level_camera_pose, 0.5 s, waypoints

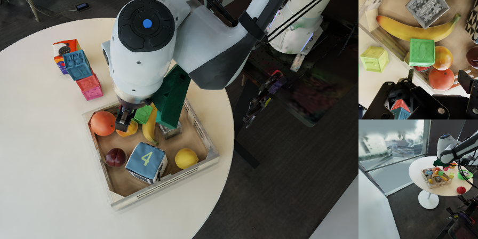R -125 527 299, -24 95 19, -29 12 -95, 79. Camera 648, 0 89 45, 100 0 0
R469632325476595519471512405079

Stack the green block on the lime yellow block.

R474632330471594519467509406079
